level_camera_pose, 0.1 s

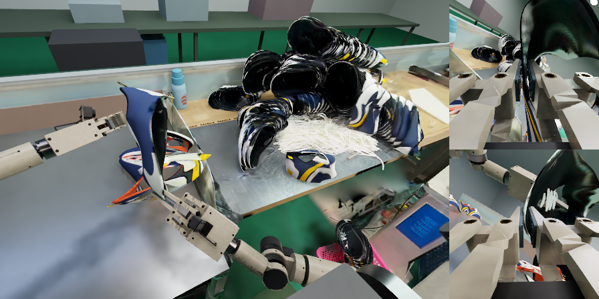R -103 400 270, -84 -37 39, 53 -50 68, 6. L -175 303 426, 67 2 74, 59 -62 -52, 7. Base. Head -26 45. Camera 632, 6 69 73, 100 -9 0
R474600318416463539553450568006 L456576356567502574559438448007 B500500500 E500500

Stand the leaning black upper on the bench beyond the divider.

R474600318416463539553450568000 L456576356567502574559438448000
